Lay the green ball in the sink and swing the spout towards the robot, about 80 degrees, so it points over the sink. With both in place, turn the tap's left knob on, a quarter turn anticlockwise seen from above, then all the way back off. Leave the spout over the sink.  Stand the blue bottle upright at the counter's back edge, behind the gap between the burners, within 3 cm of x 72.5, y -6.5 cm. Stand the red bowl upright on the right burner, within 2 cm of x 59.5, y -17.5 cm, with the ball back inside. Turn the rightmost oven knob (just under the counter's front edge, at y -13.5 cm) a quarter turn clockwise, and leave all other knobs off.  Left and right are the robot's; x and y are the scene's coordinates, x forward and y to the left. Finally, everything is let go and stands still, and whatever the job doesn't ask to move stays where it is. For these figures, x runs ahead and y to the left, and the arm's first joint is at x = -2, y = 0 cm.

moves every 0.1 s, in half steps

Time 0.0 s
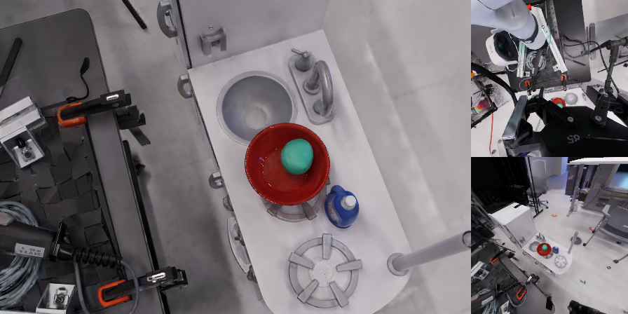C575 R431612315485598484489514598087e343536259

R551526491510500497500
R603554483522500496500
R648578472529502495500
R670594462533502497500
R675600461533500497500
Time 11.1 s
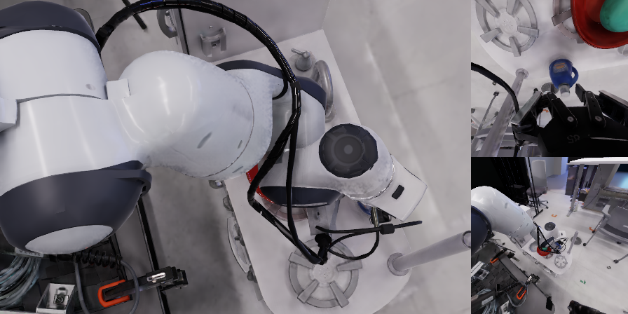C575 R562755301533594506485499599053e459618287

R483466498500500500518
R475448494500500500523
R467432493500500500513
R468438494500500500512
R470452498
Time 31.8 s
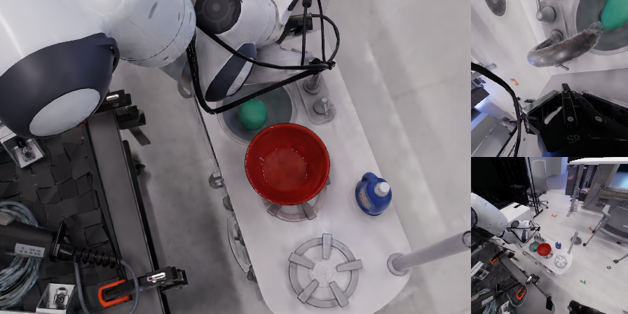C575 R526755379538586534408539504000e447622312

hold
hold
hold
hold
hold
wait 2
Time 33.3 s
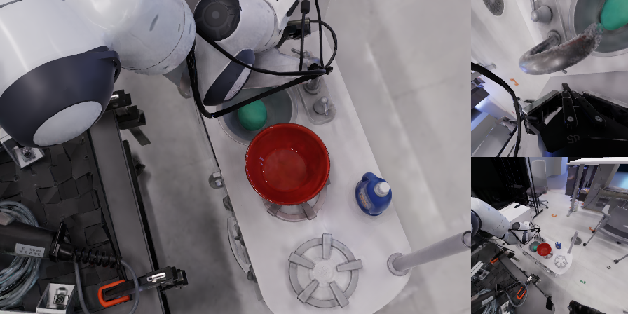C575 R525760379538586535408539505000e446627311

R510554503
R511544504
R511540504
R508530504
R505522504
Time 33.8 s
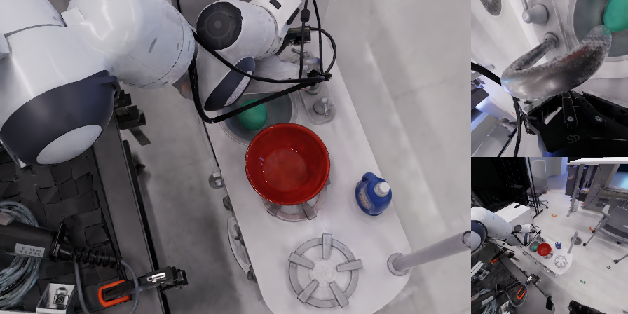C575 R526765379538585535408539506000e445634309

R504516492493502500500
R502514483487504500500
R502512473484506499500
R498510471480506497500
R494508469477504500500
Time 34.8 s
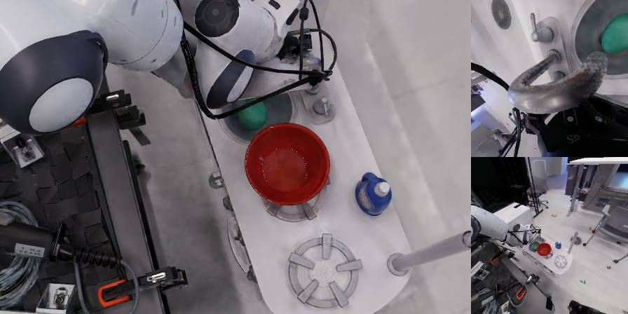C575 R528769372541589521409542499000e441634315

R500494470481502502500
R499494478486504501500
R495494484490504503500
R493496488491504502500
R494494489492504503500
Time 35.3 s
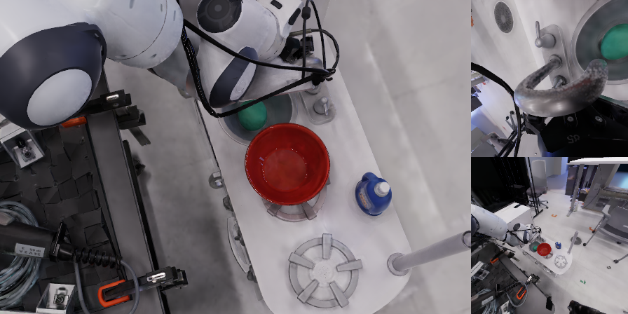C575 R528769370540590518409542497000e441632315

R494494492492504503500
R495492494494504502500
R496492498
R496496498
hold
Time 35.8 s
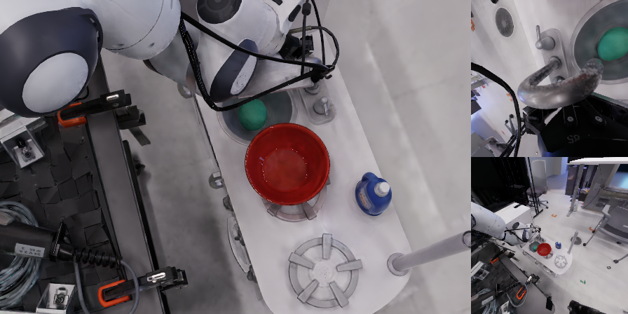C575 R528767369540591514409541497000e440630317

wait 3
R502502503
R502502503
R502502503
R502502503
R502502503
R504502502
R504500502
R504500502
R504502502
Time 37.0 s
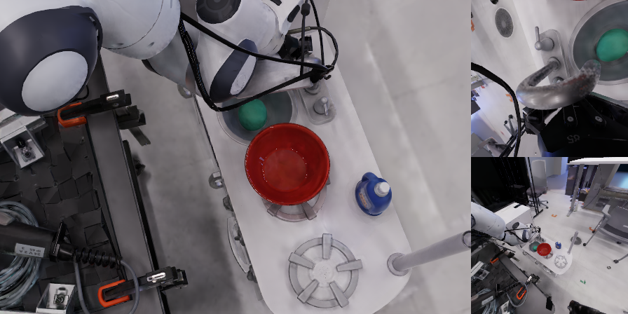C575 R527768369540591514409540497000e440630317

hold
hold
R500504503
R500504503
R497504502
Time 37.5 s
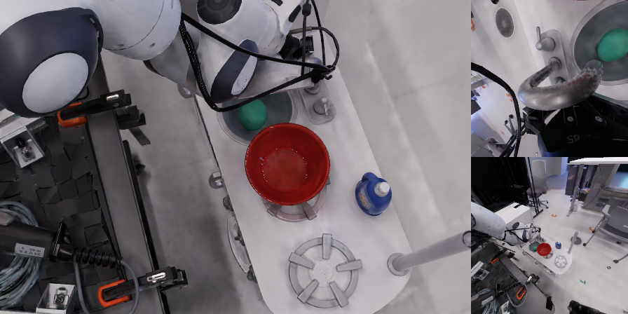C575 R528768369540591514409541497000e441630317

R498502501
R498502501
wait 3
R500492503
R498488504503500500500
R496482505
R495476506504498502500
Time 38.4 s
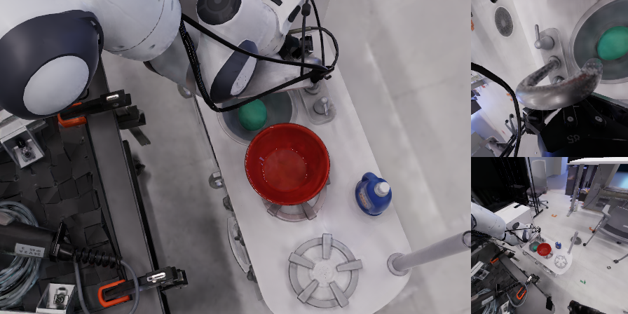C575 R528768369540591515409541498000e441630317

R494472505
R494474502
R494472499502498503500
R494472499
R494470499
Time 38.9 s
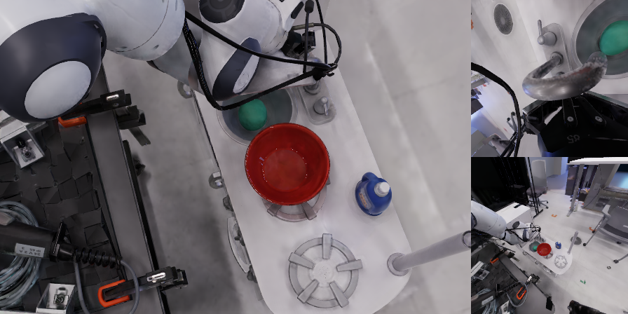C575 R529765371540590517408540499000e442629316

R496468498502496503500
R493468498
R493470498
R496478495500496503523
R499484496497496502523
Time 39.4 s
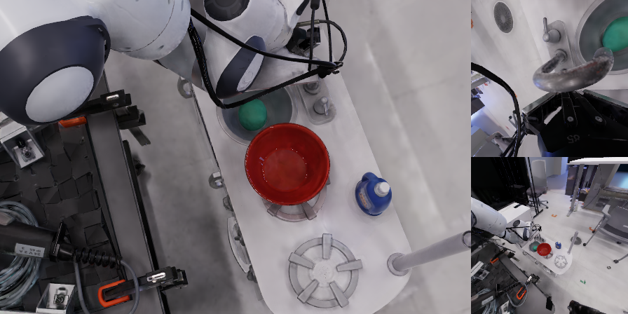C575 R530762372539590519408540501007e443627315

R504490495496496501521
R504494495496496501510
R508498497494496502522
R512502496493496500520
R513506497493496500521
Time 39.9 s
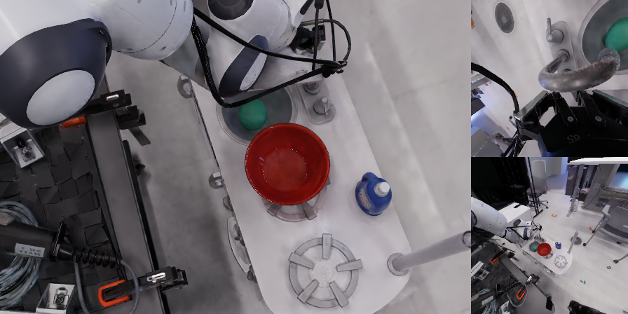C575 R532761372539590519408540501036e444627314

R513510497493496500512
R508518497493496500507
R505522496493496500500
R502526496493496500500
R502526496492496499500
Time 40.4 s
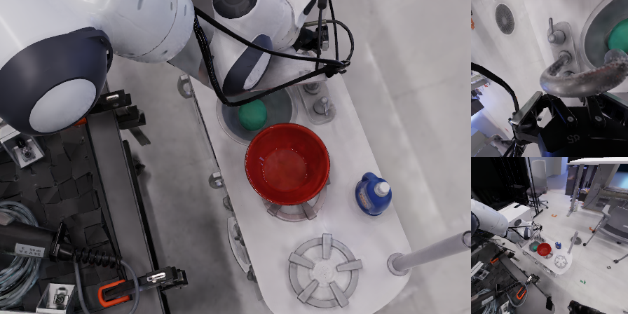C575 R533764372539590517408540500048e443630314

R502520496493496498500
R502520496493496498500
R502520493493498498500
R501520494492498499500
R501522494492498499500
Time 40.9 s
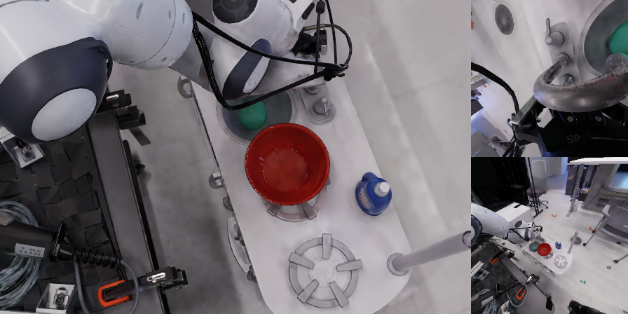C575 R533767371539590516408540499048e442634313

R500518497492498499500
R500514493490500497500
R497510487488502494500
R496506485486504495500
R490504487486504495500
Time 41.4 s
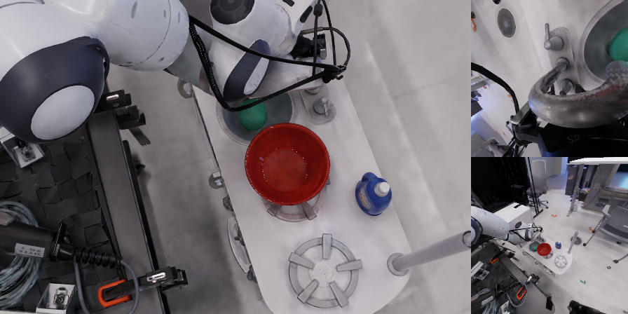C575 R533769369541590513409542498048e441636313

R487502487486502498500
R487500487487502500500
R487498483488498501500
R484496479488496504500
R485494481490496503500
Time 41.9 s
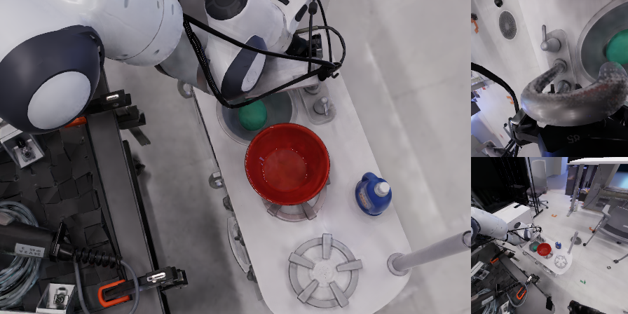C575 R532771368541590510409542496048e440636315

R481492482490496503500
R479490483490496503500
R482488486491496502500
R480486487491494502500
R476486488492494503500
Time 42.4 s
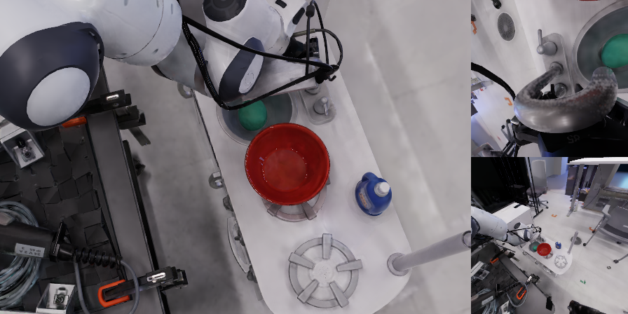C575 R530772367540591509409541495048e440635315

R479486489494494502500
R477486490494494502500
R473486491496494501500
R474486492496494501500
R470486490496492501500
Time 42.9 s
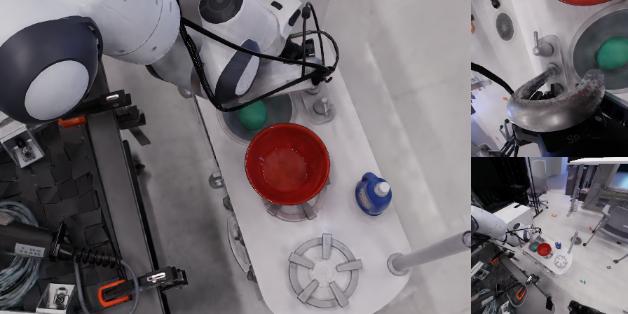C575 R528772366540591509409540494048e440634316

R469486489494492502500
R470486490494492502500
R475486491494494502500
R482484493496494501500
R486482495496496501500
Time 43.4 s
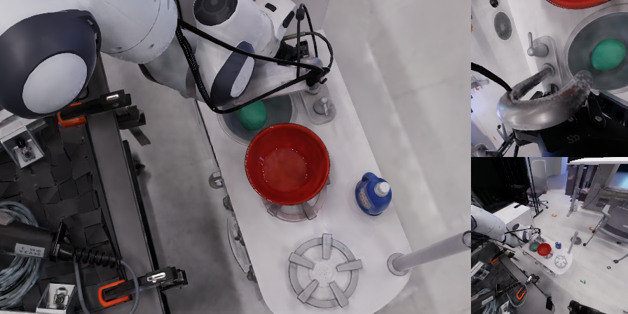C575 R525772366539592509408539492048e439632317

R488482494
R491482495
R491482495
R490486493
R489494489
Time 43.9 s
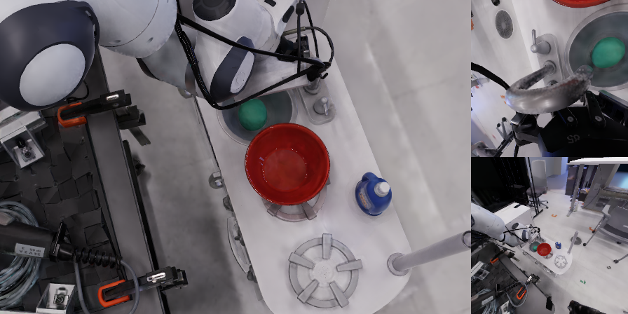C575 R525770367539592509409539491048e439630318

R489502486
R493506485
R497506490
R502506496
R503502500
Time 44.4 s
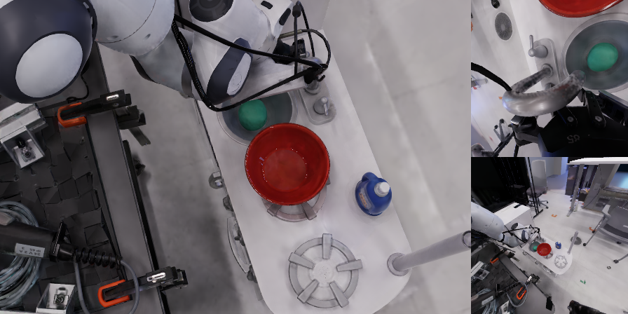C575 R523770364538592508408539490048e439628319

R504502505
R504502505
R504502505
R504502505
R504502505
R502502503
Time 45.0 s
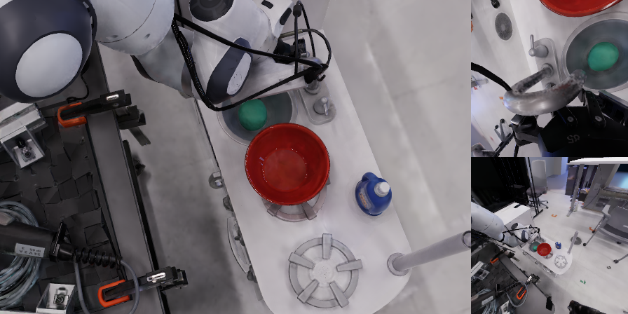C575 R524770365538592508408539490048e439628319

R502504503
R501504502
R500504500
R500506500
R500506500
R500506500
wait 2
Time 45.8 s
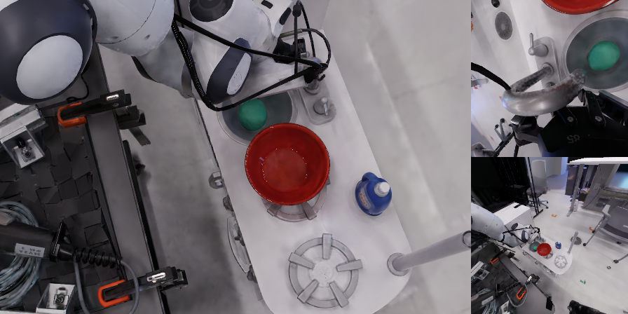C575 R524770365538592508408539490048e439629319

hold
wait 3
R500500503504498502500
R497502510506496505500
R495504516510496507500
R494504522515496509500
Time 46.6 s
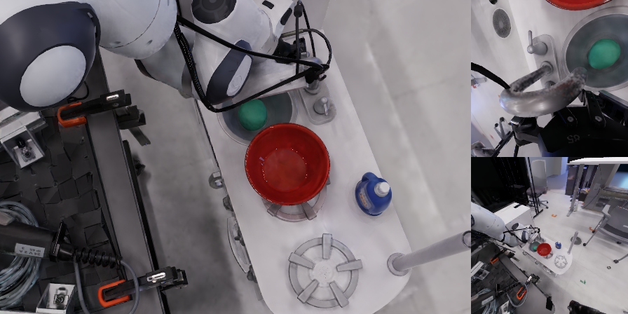C575 R523771366537592511408538490048e440629318

R494504525516496508500
R495504526516496508500
R494502528516496508500
R495502529516496508500
R496500524512498503500
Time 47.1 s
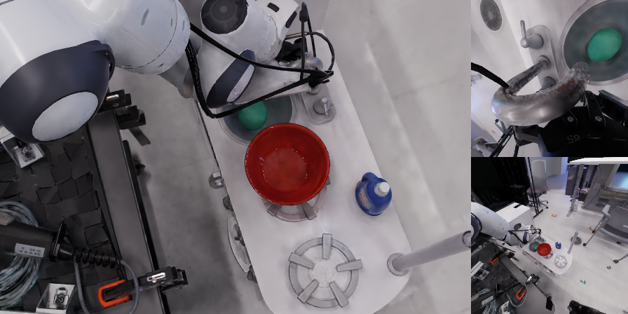C575 R523772369532593518406533493048e444631312

R498500517508498501500
R497500512
R495500514
R496498511
R496498511
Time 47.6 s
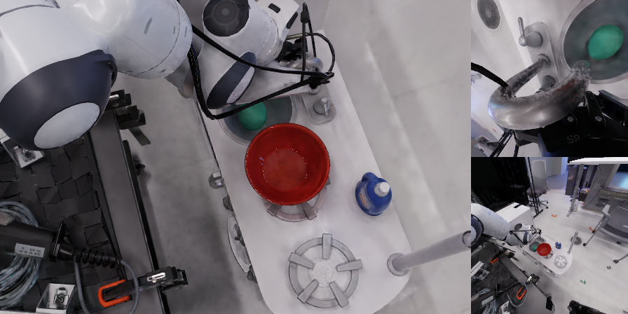C575 R522772370531593519406533493048e444632311

R494496502500498497500
R494492492498500497500
R492480486
R488470481496504495500
R487444483497510500500
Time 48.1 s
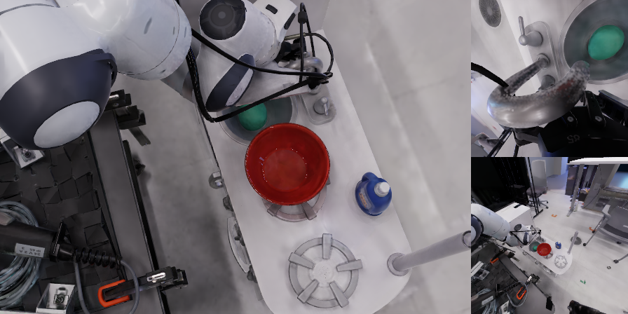C575 R522771370533592521406535492048e445630312

R483420485501514504500
R467400480503526513500
R451388472506536521500
R419398457506548531500
R394412445507556538500
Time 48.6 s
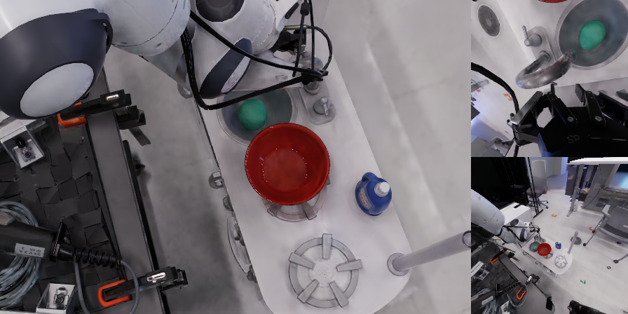C575 R519758370530593521405528510048e446615314

R382430432506562544500
R379440424505566546500
R398468417503570543506
R417490412499570541506
R449528411494570535517
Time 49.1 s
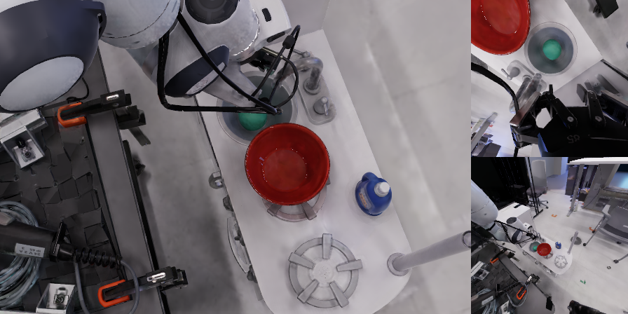C575 R505754361515597518412505547055e449601311

R476558413492570529512
R498582418491568525522
R511598423490566520512
R516578445491548515511
R512552466493530508500
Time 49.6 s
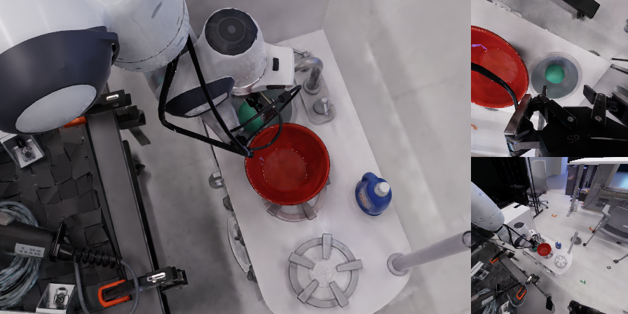C575 R504767348507599511433497574078e450608309

R507526482496518505500
R503508490496512505500
R501502489496510505500
R499500488496508505500
R497500487495506504500
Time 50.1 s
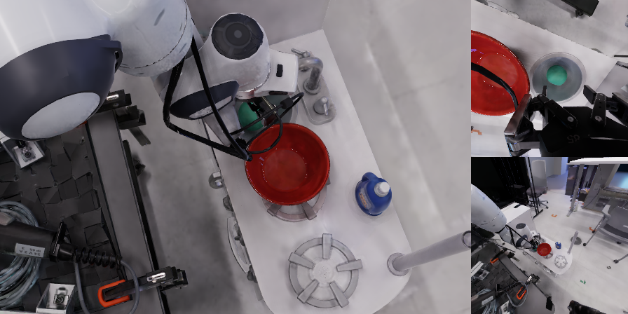C575 R505769348506599510437496578078e450611309

R496500488497504502500
R497498492
R498498497
R497496500
R497496500
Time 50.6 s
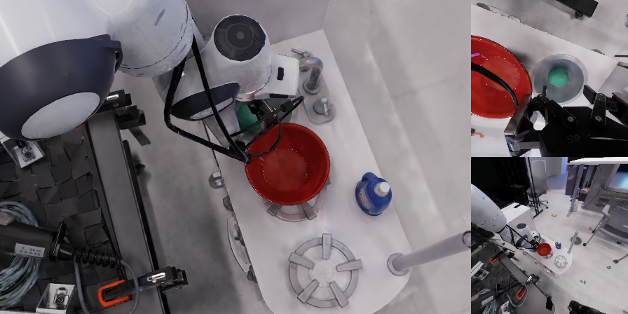C575 R505769347506599509438496579078e450611309

R497496500
R497496500
R499496498
R499496498
R499496498
R499496498
R497498500
R496498498
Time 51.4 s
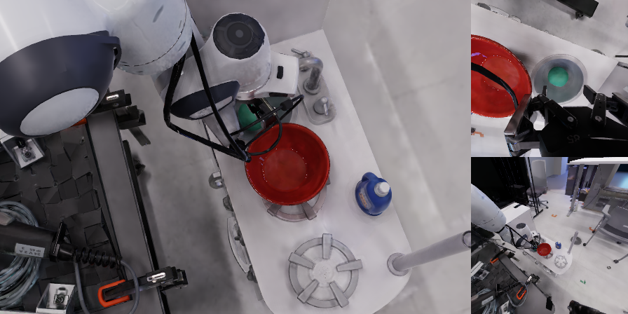C575 R505769347506599509438497578078e450611309

hold
hold
hold
hold
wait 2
R504514505499520496500
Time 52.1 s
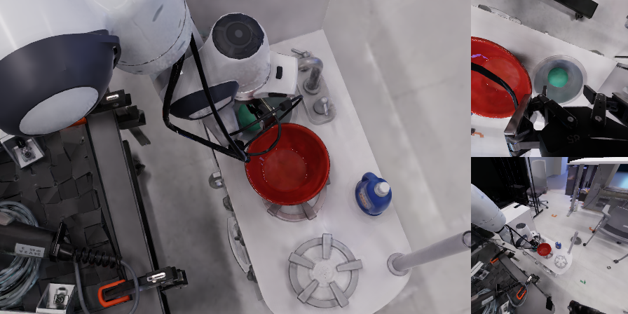C575 R505769347506599508439497579078e449611310

R506526508498538491500
R509540511497552487500
R511552517499558483500
R516564521500558480500
R520574520501556479500
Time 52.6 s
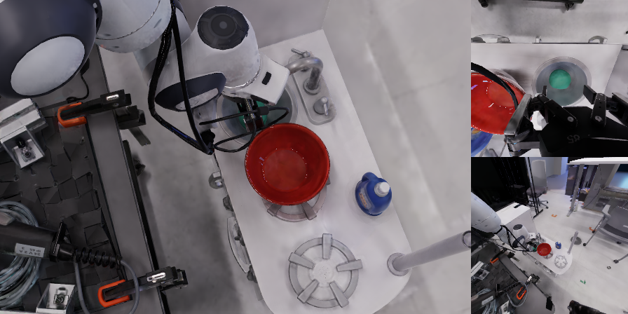C575 R504773347512599503469501595078e443615318

R525580513501540482494
R527582512502526486494
R529582508504512489494
R526582505504506492500
R522576503504502495500
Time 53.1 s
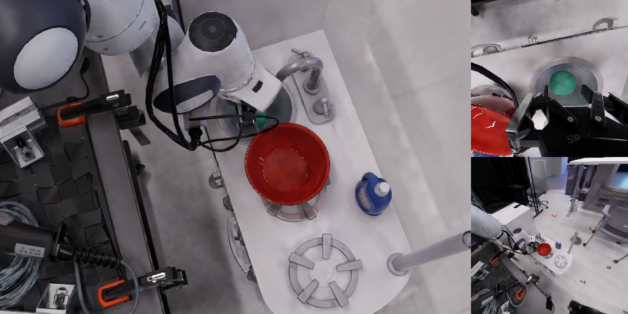C575 R506783347518598500484503599071e438628321

R516570505
R512564506
R510560507
R508548507
R506538505
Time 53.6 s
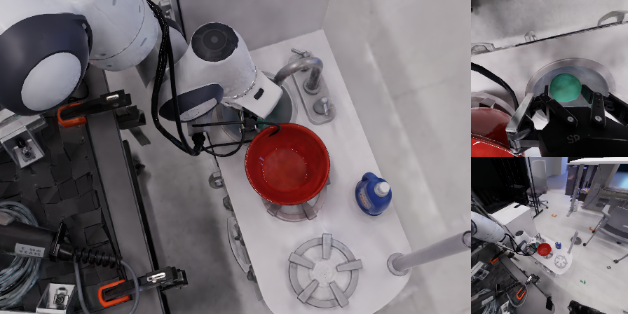C575 R507789347519598500485503599071e436636319

R504530505502498499460
R504526505502498499460
R502522503501498502460
R502520503502500499460e502524483
R498496501502500499460
